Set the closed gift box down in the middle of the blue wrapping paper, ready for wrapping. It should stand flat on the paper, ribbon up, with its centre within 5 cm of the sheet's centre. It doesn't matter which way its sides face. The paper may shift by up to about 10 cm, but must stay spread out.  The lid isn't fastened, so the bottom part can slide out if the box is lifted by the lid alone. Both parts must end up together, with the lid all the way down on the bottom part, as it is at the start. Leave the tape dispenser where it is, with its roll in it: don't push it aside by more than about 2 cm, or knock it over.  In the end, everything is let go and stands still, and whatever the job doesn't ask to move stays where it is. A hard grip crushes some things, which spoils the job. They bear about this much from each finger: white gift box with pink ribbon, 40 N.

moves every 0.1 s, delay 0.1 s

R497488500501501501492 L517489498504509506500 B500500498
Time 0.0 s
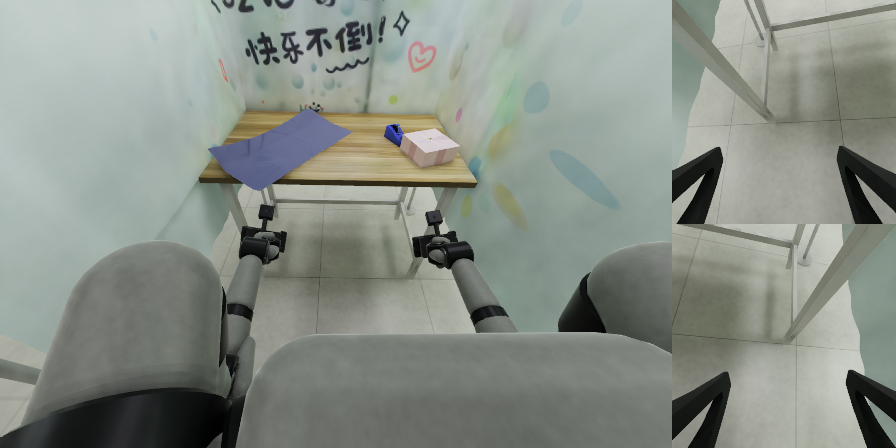C547 R586659384511568572598479504089e578602268 L445655384484566574598522501089e458602267

R493477499501502502492 L530475497508517513500
R493470500502503502487 L539472494510521515500
R495472499502504502492 L532475492509520516500
R493474498501504502488e485506497 L532475492509520516500
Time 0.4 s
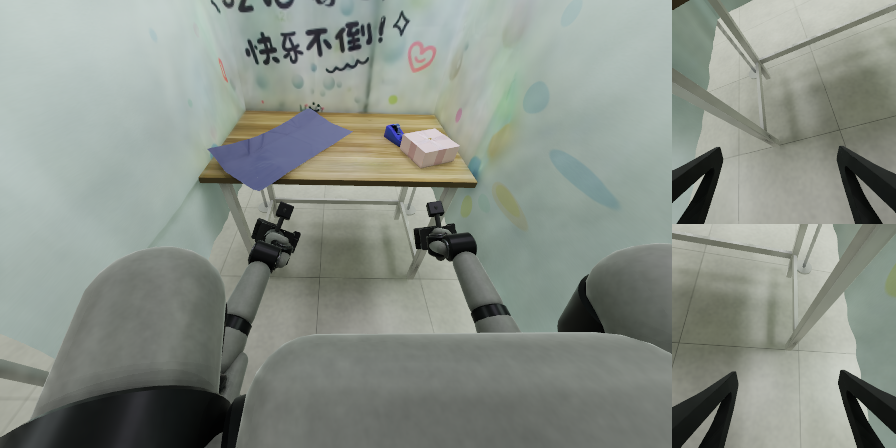C547 R584650385511566574598481502077e578603267 L457647384492556582593535486089e454602262

R492476497501504502493e482506497 L535473494509521516500e482493490
R491474499502504503488 L535473494509521516500e483492494
R492473499501503503492 L536473494509520515500
R494473499501504502487 L537474495509521515500
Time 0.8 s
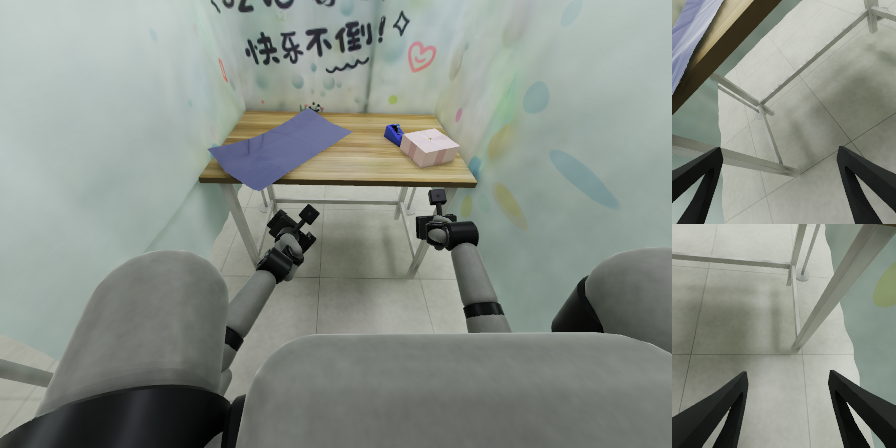C547 R580637385512564576599486497059e572605267 L475635380508543590573559465089e446599257

R493472499502504502492 L536471497510521516500
R492472500502504502488e480502505 L534466499511521516500
R492472500502503502492e478501506 L536467498511521516500
R491472500502503503488 L535469498511521516500
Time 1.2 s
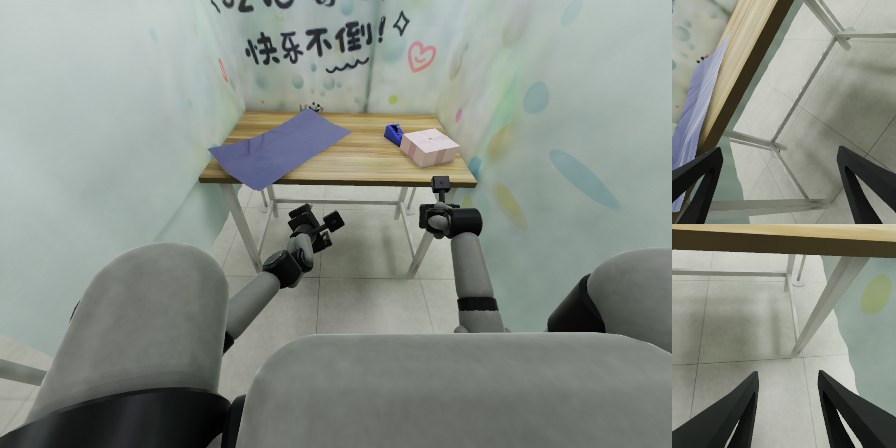C547 R577625385514563577599489491043e568605268 L493625377527535589547576456089e439593260

R492472500501503503492 L536469498511521516500
R492472500501503502488 L536468498511521516500
R493469501502504502492 L537467498511521516500
R491469501502504502488e479496512 L537468498511520516500
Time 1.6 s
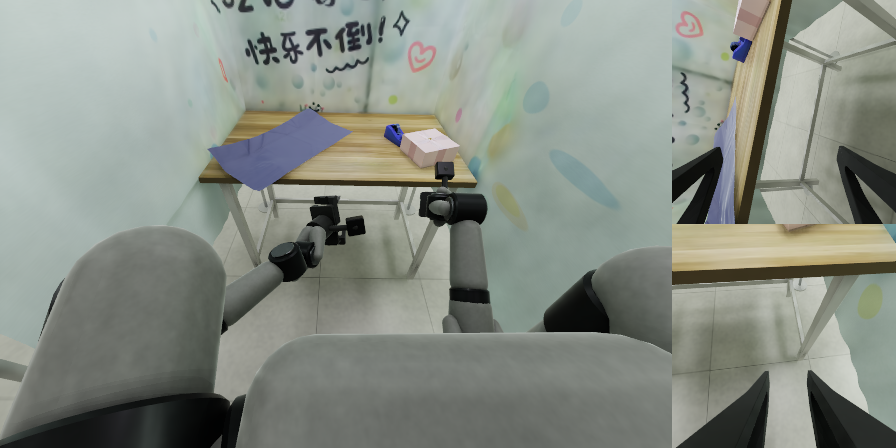C547 R574614385514562577599494487026e561604271 L510614375547531583516589458089e435586267

R491470501502503502492e478495512 L537468498511520516500
R488470502502502503488 L537469498510521516500
R489470502502503503493 L537468499511521516500
R490469501502503502488 L537468500511520515500
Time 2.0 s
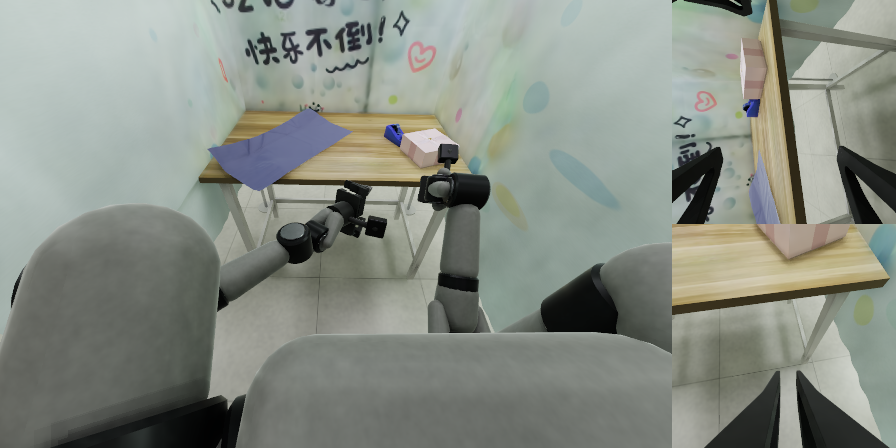C547 R571602385515560578598498483010e554602276 L527603372564532570485594470089e434579276

R492469501502504502492 L538469499511520515500
R495481500 L522479501507511509500
R498493500 L505490504503503504500
L497500504
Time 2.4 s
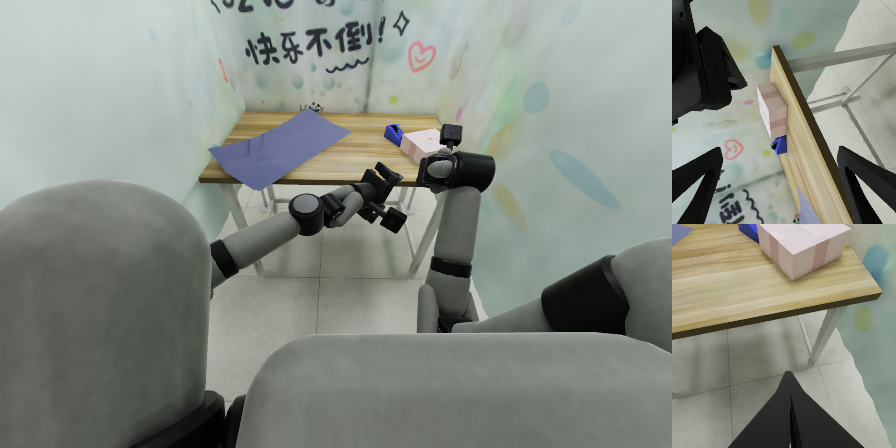C547 R568592386516558580598502479000e550599281 L540593370573535558466593487089e437573284

R501503498 L495502504
R502503498 L496501503
R501503498 L496501502
R500503499 L497501502
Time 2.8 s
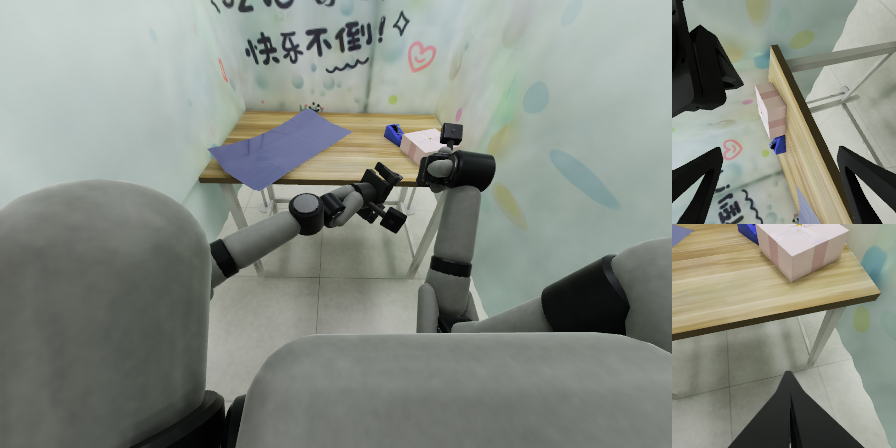C547 R568591386516558580598502479000e550599281 L540594371573536558466593486089e437573285

L497500502
L498499502
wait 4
B505498499
B510496500
B514494500
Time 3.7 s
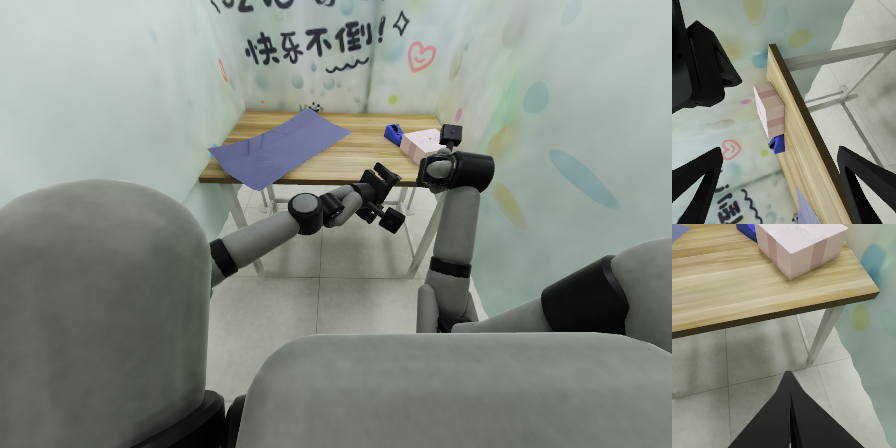C547 R568592386517559579598501479000e550599281 L539594371573536558465593486089e437573285

B517493500
B518493500
B518493500
B518493500
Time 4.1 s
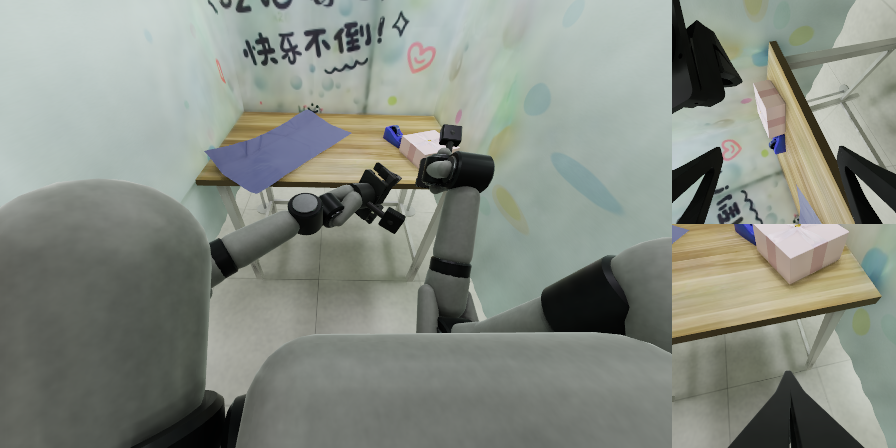C547 R566594384517559579598501478000e548602279 L537596369573536558465593486089e434575283

B519492500
B519492500
B519492500
B518492500
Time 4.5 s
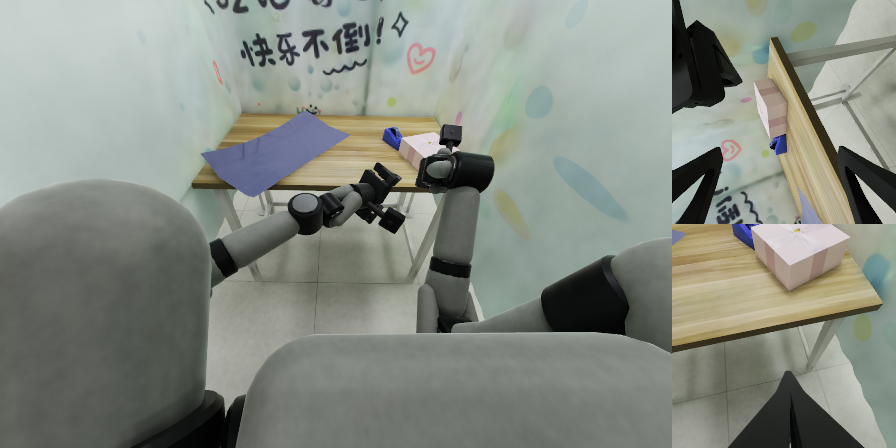C548 R565596382517559579598501479000e547603277 L536598367573536558465593486089e434577281

B518492500
B518492500
B518493500
B519493500
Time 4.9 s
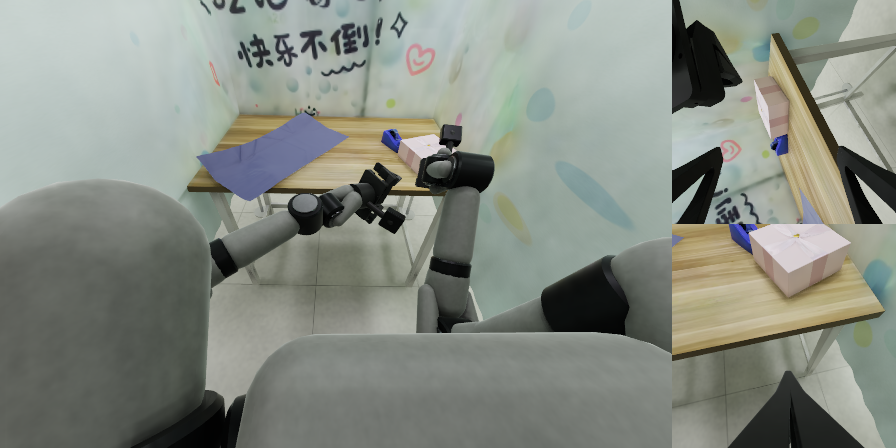C547 R567595385517559579598501479000e549603280 L538598370573536558465592486089e436576284

B519493499
B518492500
B518492500
B518492500
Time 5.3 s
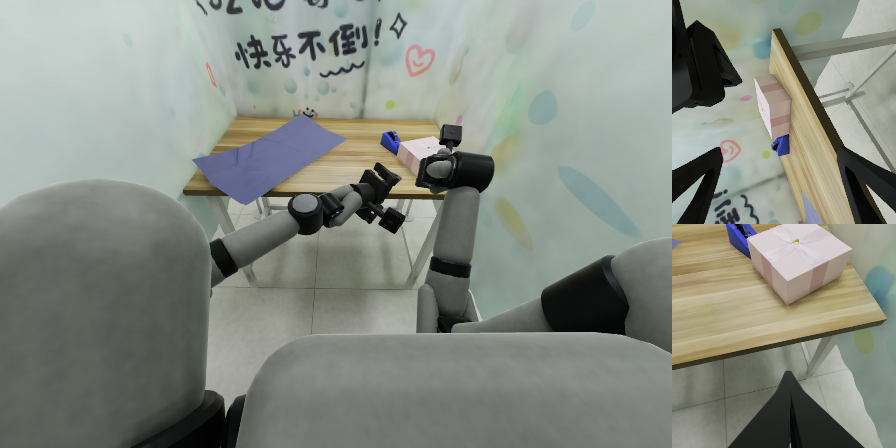C546 R567593388516559579598501480000e550600283 L537595373572536559465592486089e436574285

B518492500
B519493500
B519493500
B519493500
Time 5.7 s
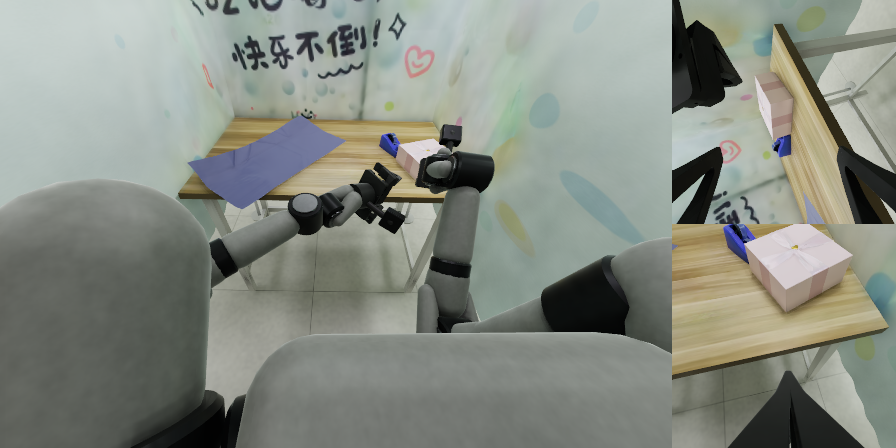C546 R566593386516559579598501479000e548601281 L537596371572536559465592486089e435574284

B518492500
B518492500
B518492500
B518492500
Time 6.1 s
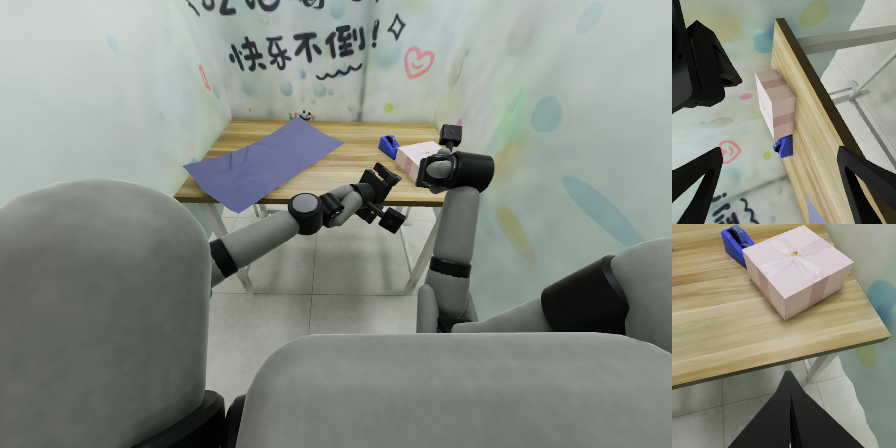C547 R567593384517559579598501478000e548601279 L537595369573536558465592486089e435574283

B518492500
B519492500
B519493500
B519493500
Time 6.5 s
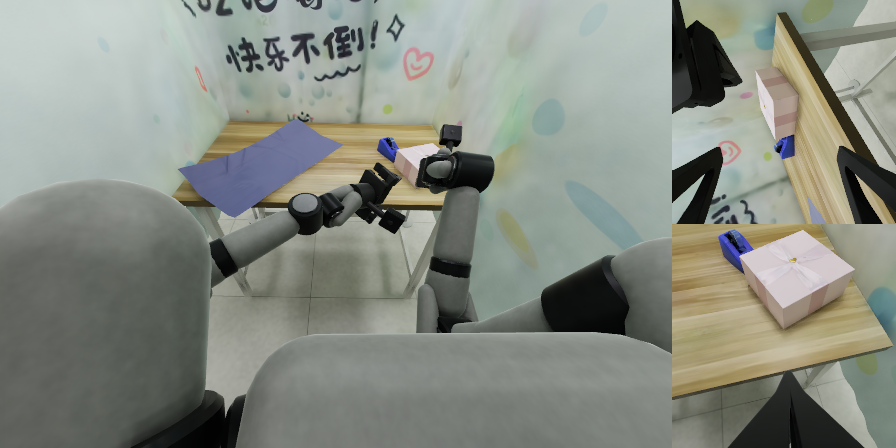C546 R565595386517559579598501478000e546603282 L535597372573536558464592486089e432576286

B518493500
B518492500
B518492500
B518492500
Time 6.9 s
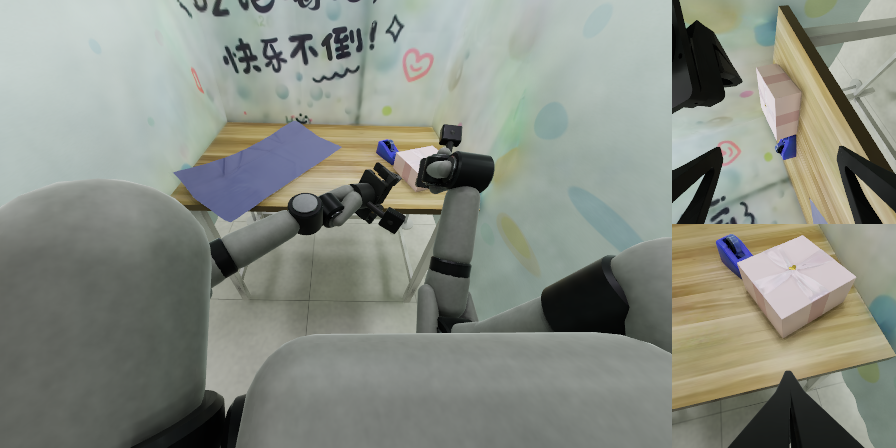C547 R564594385517559579598501478000e545602281 L535596371573536558464592486089e432575285

B519492500
B519492500
B519493500
B518493500
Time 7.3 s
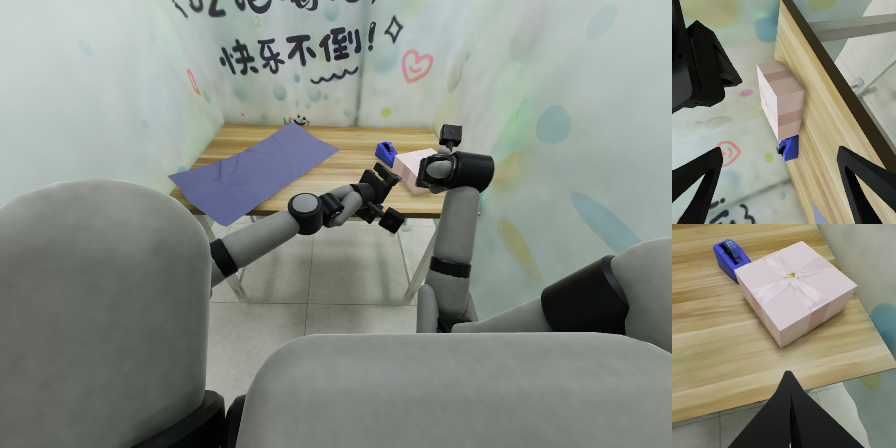C547 R567594382518559579597501477000e547602278 L537596368573536557464592487089e434575283

B518493500
B518492500
B518492500
B518492500
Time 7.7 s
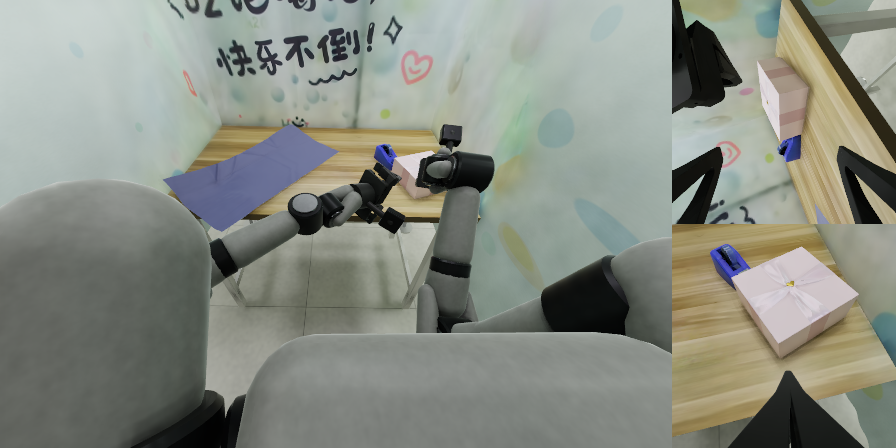C547 R565593383517559579598501478000e546601279 L535595369573536558464592487089e432574283

B519492500
B519492500
B519493500
B518493500
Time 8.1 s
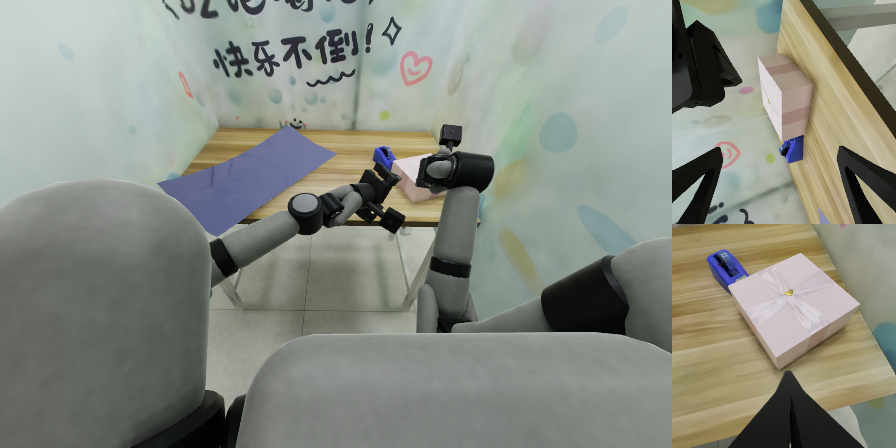C546 R566591384517559579598501478000e547599280 L536593370573536558464592486089e434572284

B518493500
B518492500
B518492500
B518492500
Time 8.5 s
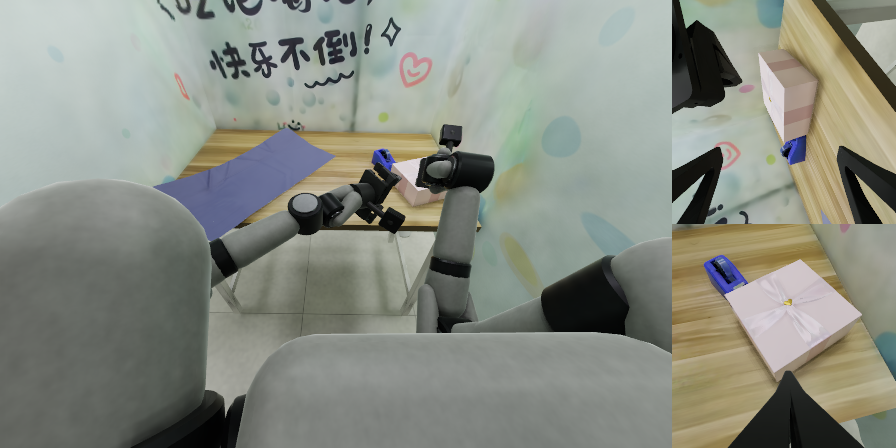C546 R568591385517559579598501478000e549599281 L539594371573536558464592487089e436572285

B519492500
B519492500
B519492500
B519493500
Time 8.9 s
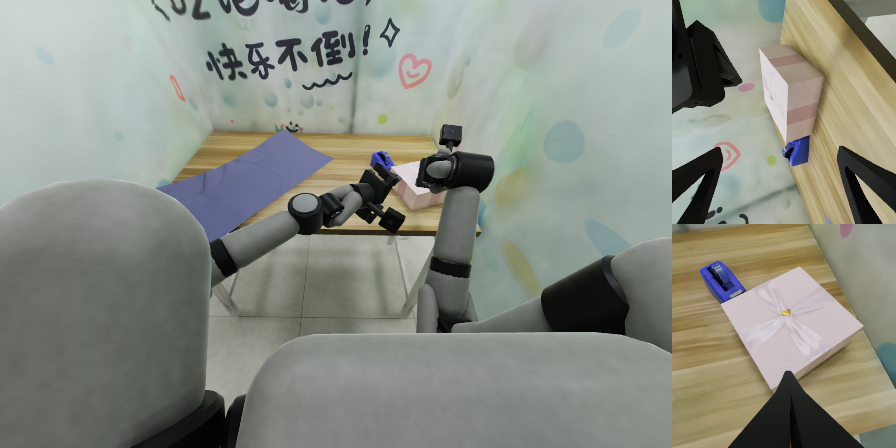C547 R565595385517559579598501478000e546603281 L535597371573536558465592486089e433576285

B518493500
B518493500
B518492500
B518492500
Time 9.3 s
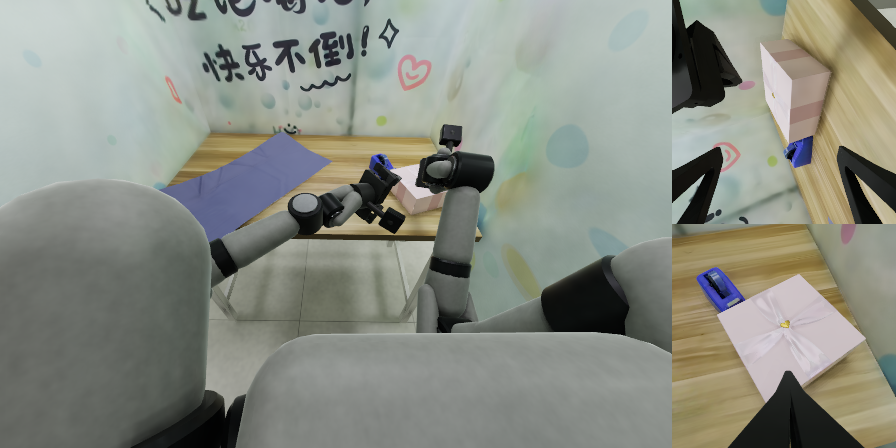C546 R565589385516559579598501479000e548596281 L536591371572536559465592486089e434569284

B518492500
B518492500
B514494500
B509496500
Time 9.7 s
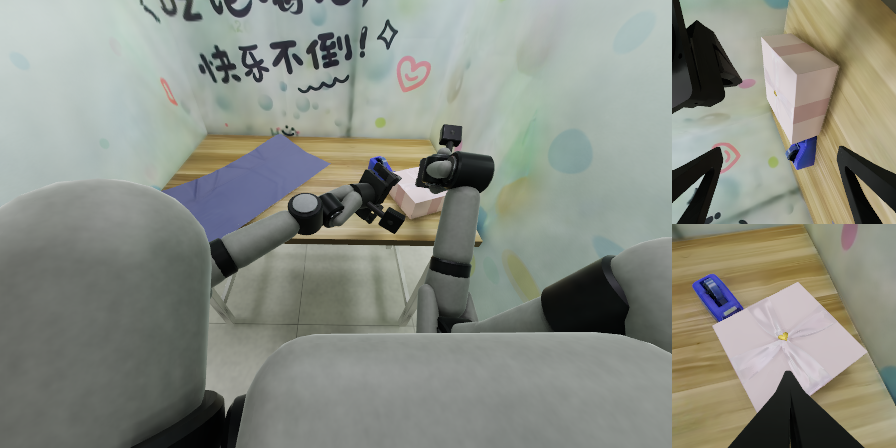C547 R563593386517559579598501479000e545601281 L534596372573536558465592486089e431574285

B505498500
hold
hold
hold
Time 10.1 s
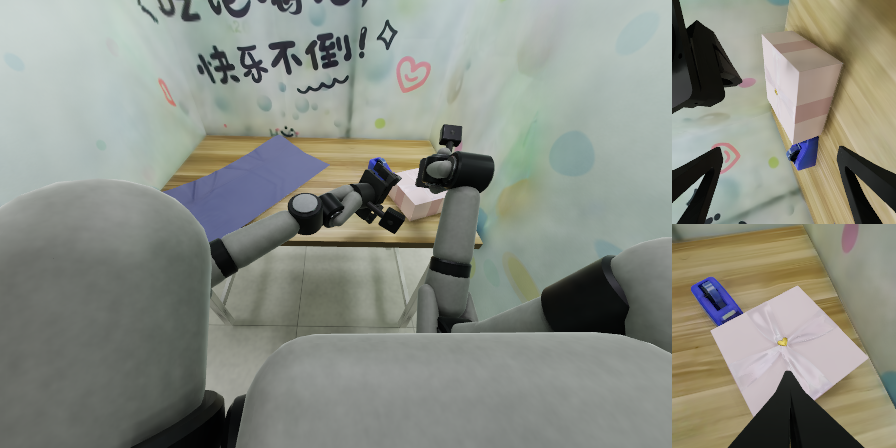C547 R567596382518559579597501478000e547603278 L537598367573536557464592487089e434577282

R509505510497500501500
R518511521493501502500
R519510522493501502500
R514506524494500503500
R516509525492500503500
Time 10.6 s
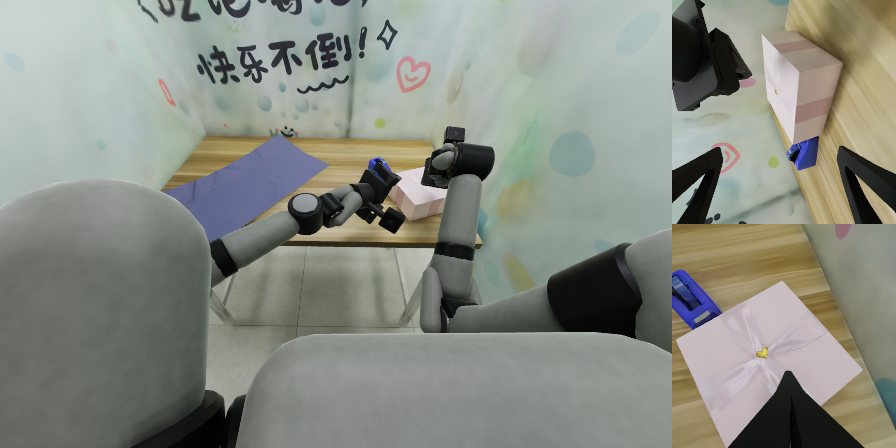C547 R574601388519566573597500475000e550598284 L537598367573536557464592487089e434577282

R517509522493501503500
R515505524494500503500e504475524
R518508526493501503500
R517506523494501502500
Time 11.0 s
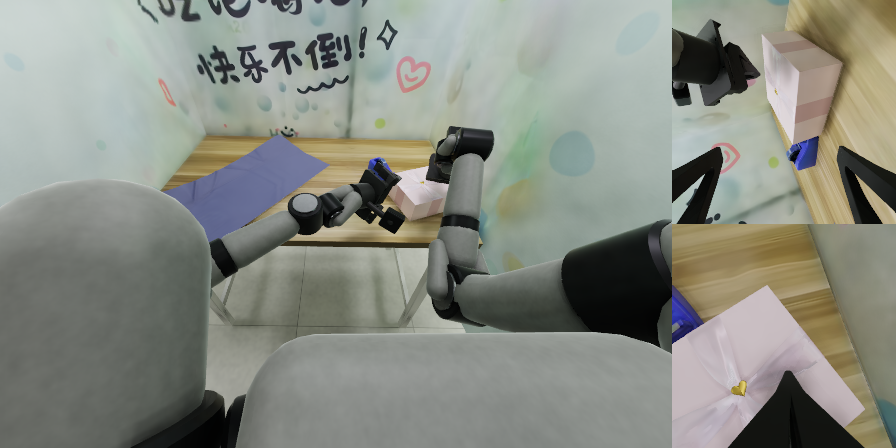C547 R581608397518576563596500473000e553590294 L537598367573536557464592487089e434577282

R505507515
R500512507
R499522497 L509504506
R498530491 L519508513
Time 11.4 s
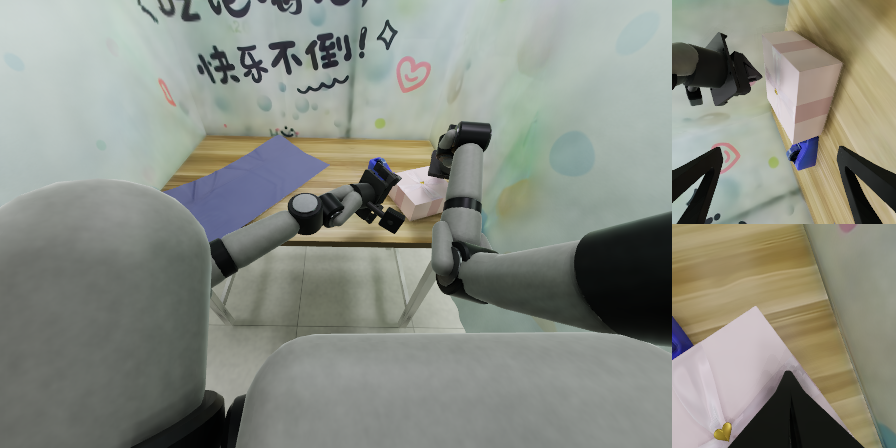C547 R584610402517577561596499473000e554583299 L537599368573537558464592486089e435577283

R502519492 L525507516
R507516491 L528504513
R510515492497502502500 L525505512501501499500
R514515492497505501500 L521504510
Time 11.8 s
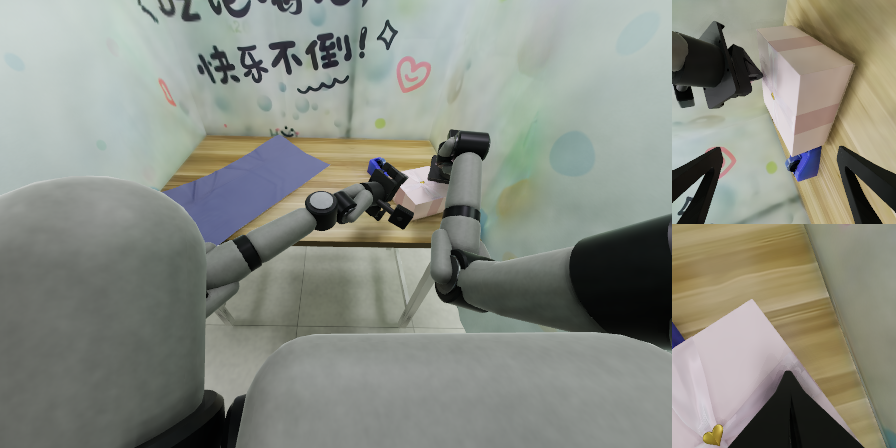C547 R585612402517575564596501474000e554586297 L545603375572537558464592486089e443580287

R515515493497506501500 L518503508
R511515492496504501500 L512498504
R510515493496505501500 L510498503
R510515493496506501500 L510499504
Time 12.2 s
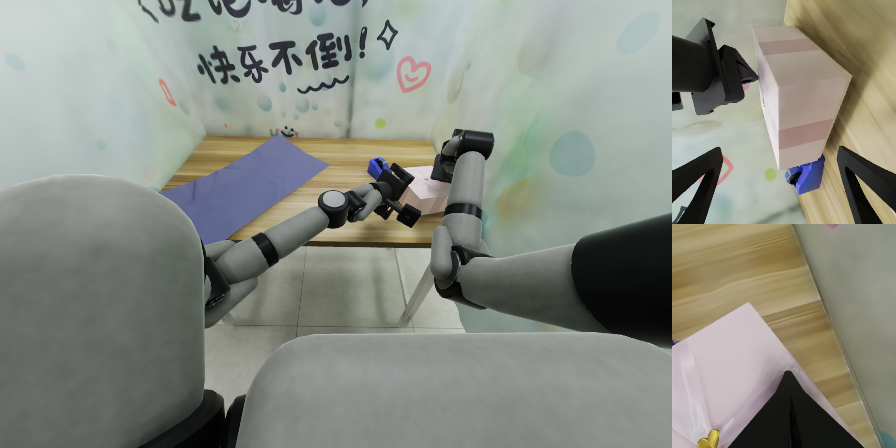C547 R587612403519575564595502470000e553584298 L550605378572537558464592486089e449581290

R510515494496505500500 L510500504
R508515494496505500500 L510498503
R508514494496505501500 L508498503
R507514494496505501500 L508499504
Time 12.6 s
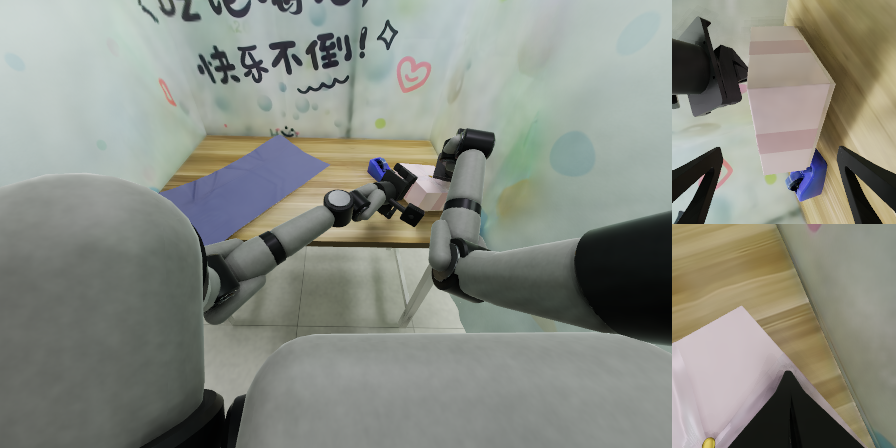C547 R590612404523575562593501464000e552582299 L552606379572537558464592486089e452582291

R507513495497504501500 L508499504
R504513495497503501500 L506497502
R502513494497502501500e494498501 L504495500
R501512494497501501500 L502496500
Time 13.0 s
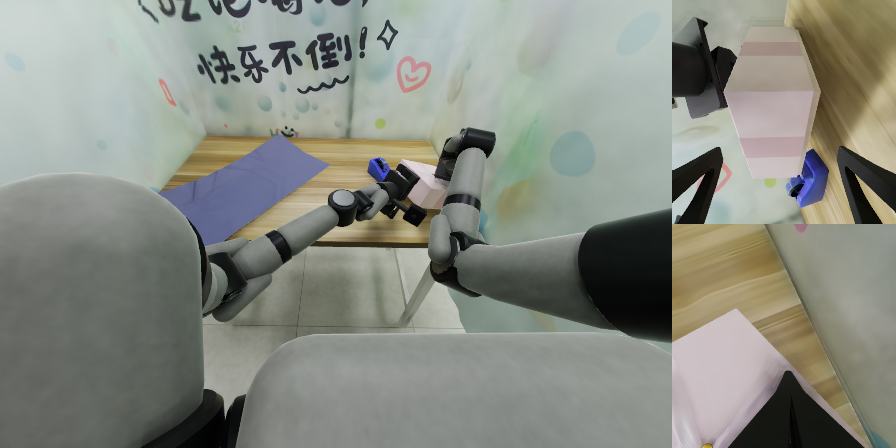C547 R593612404526575560592501460000e551580301 L554607380573537558464592486089e455582292

R499512495 L502496500
R499512495498500502500 L502496500
R498511495 L502497500
R498511495
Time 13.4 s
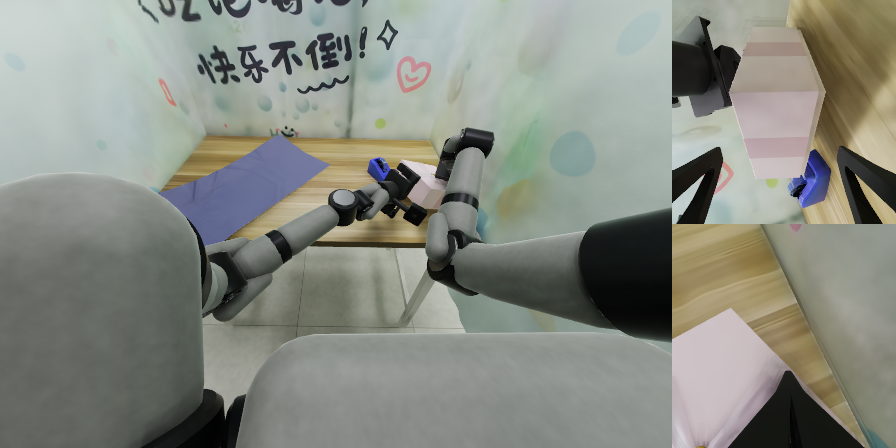C547 R593612403527575560591500459000e550579301 L555606380573537558464592486089e455582292

R499510495
R499510495
R499510495
R499510495
R499510496
R499510495
R499510495
R499510495
R499510496
R499510496498500501504 L504502504501500498500
R499510495 L509504508502500496500
R499510495 L515507512501500497500
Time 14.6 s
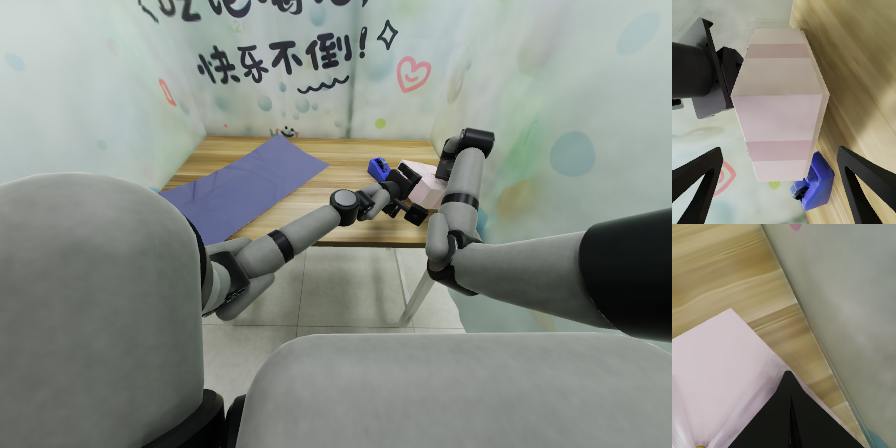C547 R593612403526575560591500459000e550580301 L556606381574535558465593488089e456582293

R498510496 L519507515
R499510496 L522508515
R499510495 L522505516
R499510495 L514500510501500499494
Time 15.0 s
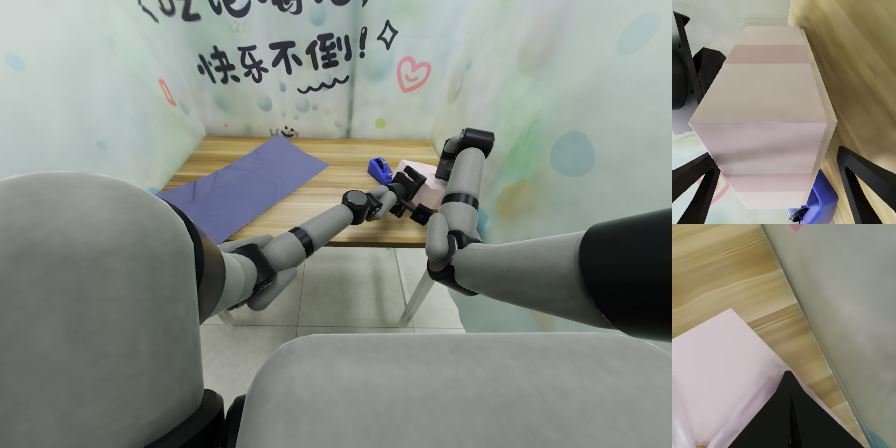C547 R593612403526575560591500459000e550580301 L562611386574534558467594488089e466582296

R499510496 L506497503500500499494
R499510496 L501497500500500499489
R499510495 L499499500500499500489
R499510495 L499499500500499500489
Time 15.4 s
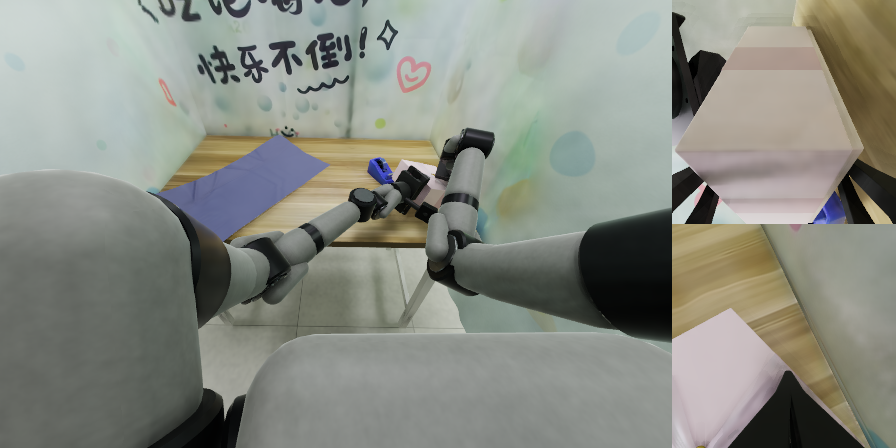C547 R593612403526575560591500459000e550580301 L566611389575533558467594489077e471580298

R499510495 L499500500500499500489
R498510496 L498501501500499500489
R498510496 L499500501500499500489
R499510496 L499500501500500500494
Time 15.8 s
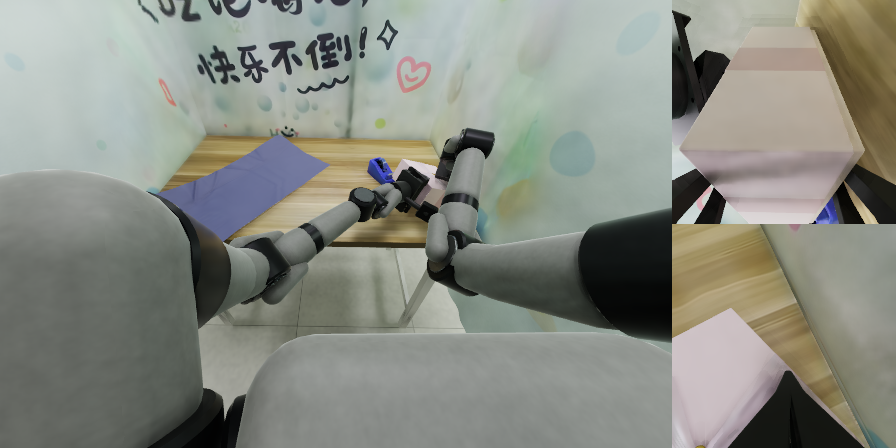C547 R593613403527575560591500459000e550580301 L566611389575532558468594489069e471580298

R499509496 L499499501500500500489
R499509496 L499500500499500500494
R499509496 L499500500500500500494
R499493496500500501500 L499500500500500500494
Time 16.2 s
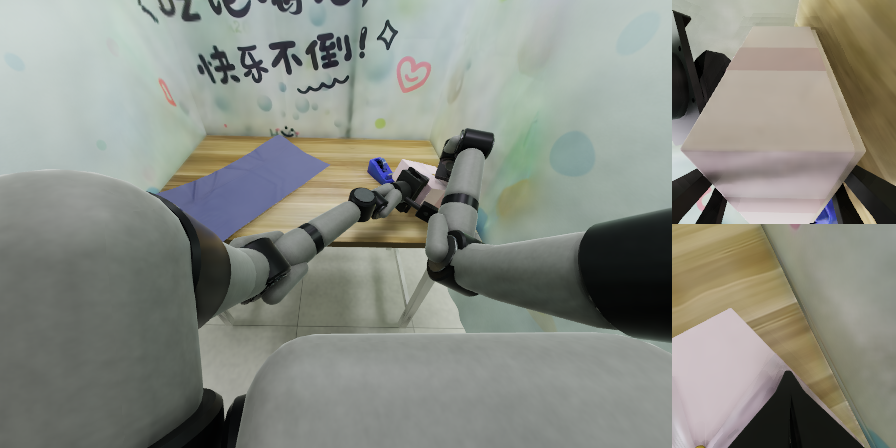C547 R593613403527575560591500459000e550580301 L566611389575532558468594489068e471580298

R499478496502500500500 L499500501500500500505
R498476499
R495466504508499496500e490504497 L500496500
R494454503513499494500 L501490499
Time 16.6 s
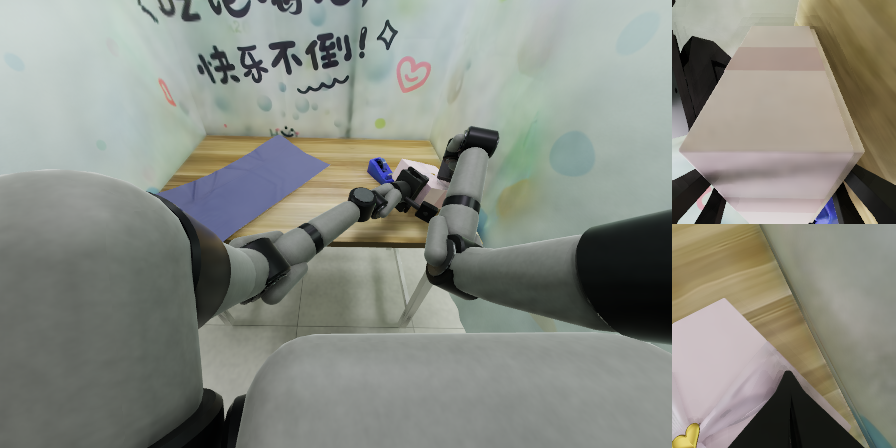C547 R593610400527576559591500458000e549582300 L566611389574532558467594489069e470580298

R491451503515499494500 L501488500
R491450499516499493540 L499475499
R493444497519500492540 L496462498
R492436497521500491540 L490453498
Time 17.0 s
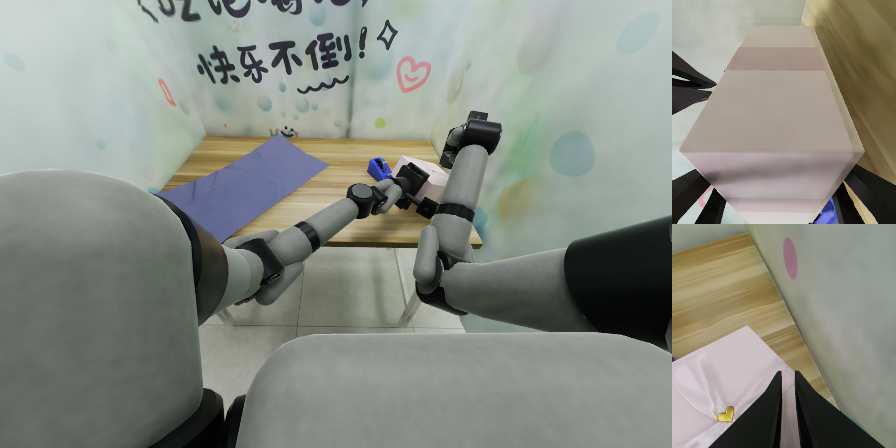C547 R591597400531564570591500459009e546586296 L565608388574534558467594488069e469580297

R492437496520500491540 L483457498
R496457498513501494540 L486476500
R501481499505501497532 L492492503
R501490501502501499516
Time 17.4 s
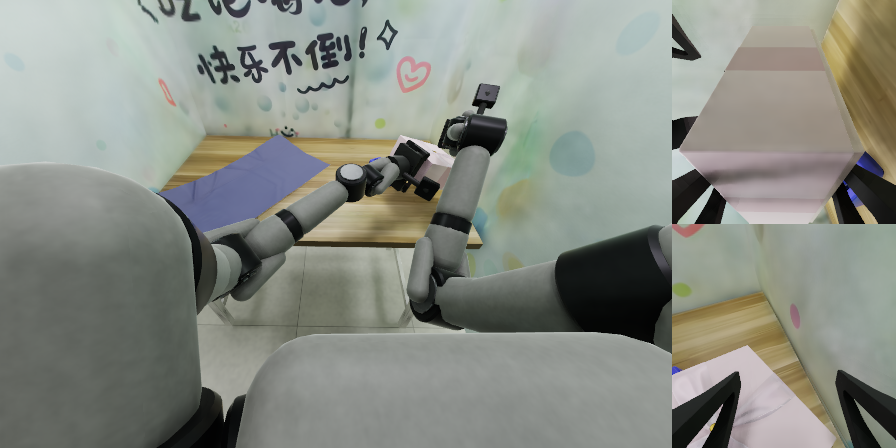C547 R587577398535543583592501460073e543591292 L560591388575532558468594490069e460577297

R501488501503501499506
R501487501503501499500
R501486501503501499500
R501490501
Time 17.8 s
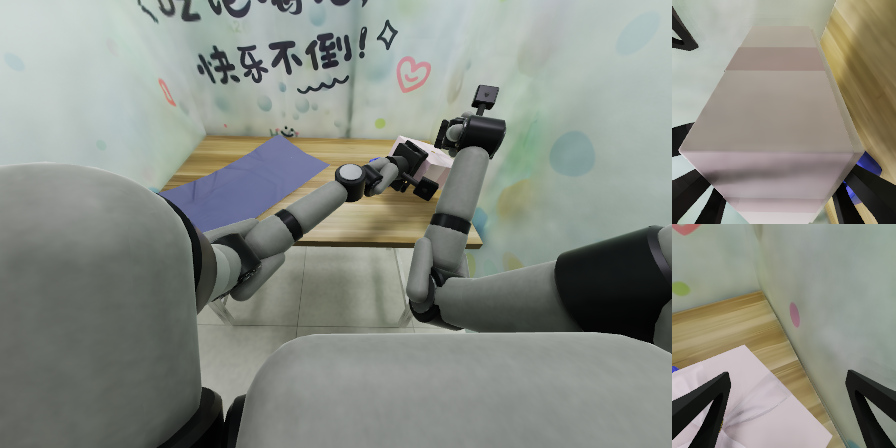C547 R587578398536543583592501460089e543591292 L559592388574532559467594489069e460577297

R501492500
R500494500
R500497500
hold
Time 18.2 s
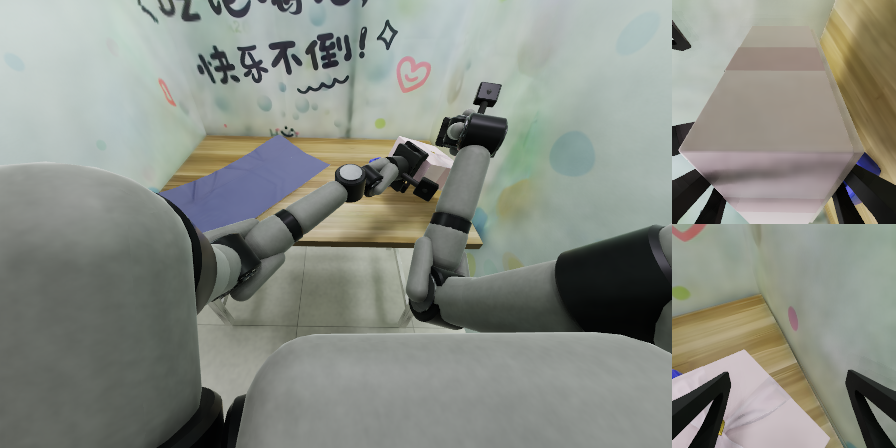C547 R588576398536542583591501459089e543591292 L559592388574533559467594489069e459577297

hold
L473499503500494500500
L447499505500488500500
L429502507500485500500
L425509507499484501500
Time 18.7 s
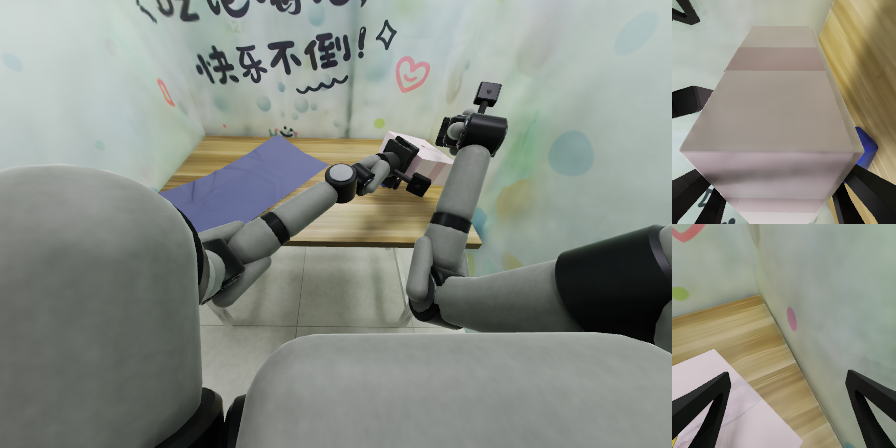C547 R588576398536542583591501459089e543591292 L548589389569531566469594488069e452578294

L427508505499484501500
L430504505499485500500
L431503505499485500500
L430504505500485500500
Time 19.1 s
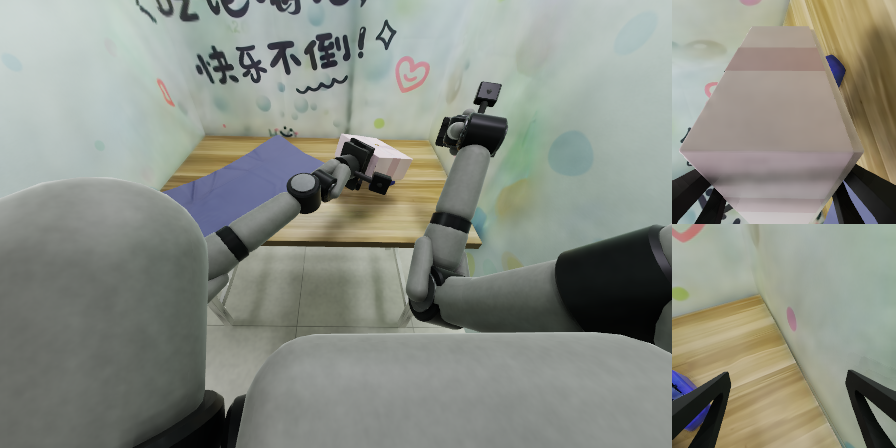C547 R588576398536542583591501459089e543591292 L520590392553532579473594480069e438578285

L431506503500485501500
L431506503500485501500
L432505502501486500500
L431506502501486500500
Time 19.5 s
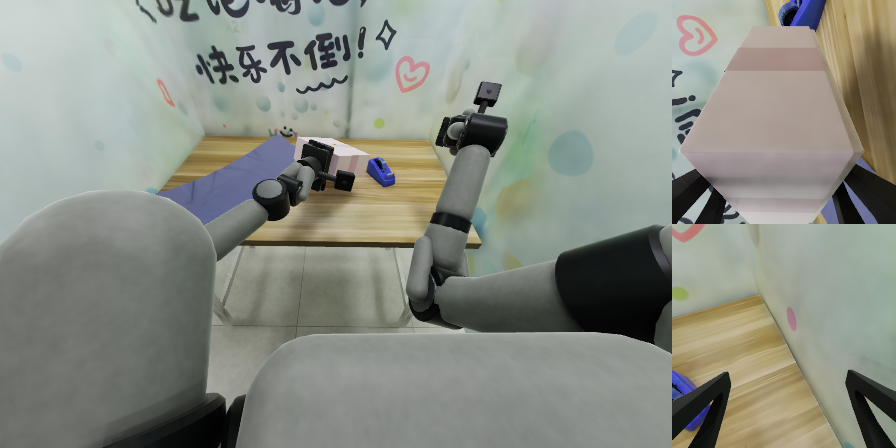C547 R588576398536542583591501459089e543591292 L493592394535533588478594473069e428576277

L432509501500485500500
L433511501500485500500
L434509501501486500500
L432510501501486501500
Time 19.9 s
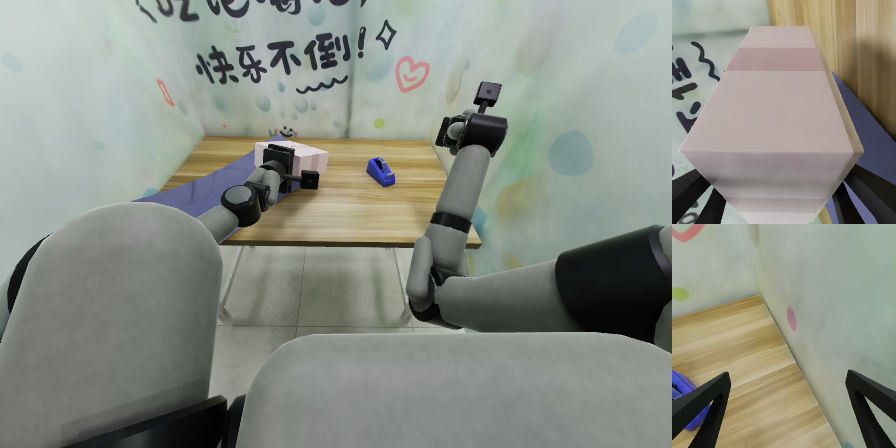C547 R588576398536542583591501459089e543591292 L466595395516533593485594469069e421574270

L430511501501485501500
L431512501501485501500
L441520506501487501500
L449529510501489501500
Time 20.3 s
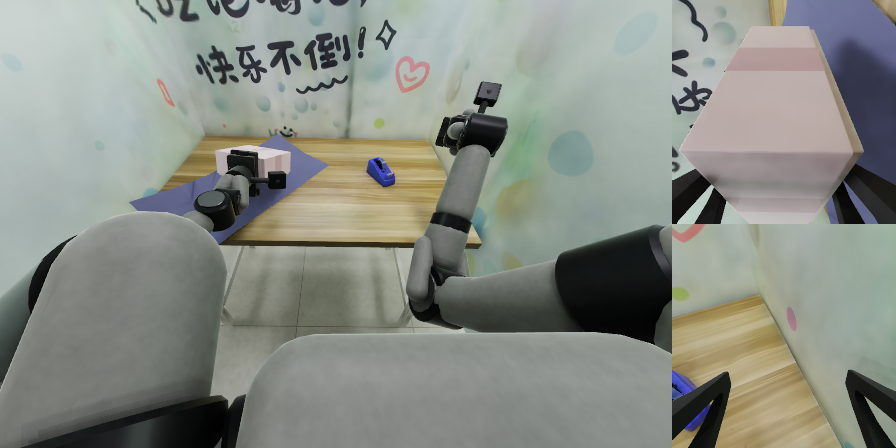C547 R588576398536542583591501459089e543591292 L440600396497533594491594467069e419574267

L474526507500495500500
L496516503
L504507502
L502509501
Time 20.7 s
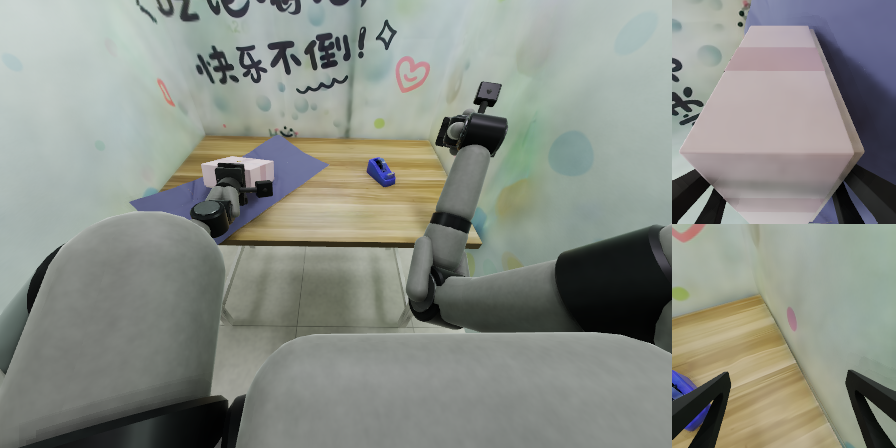C547 R588576398536542583591501459089e543591292 L429610398489534593494594465069e422577268

L500509500501500500521
L500509499500500500521
L502510496500501498514
L502511495500500495500
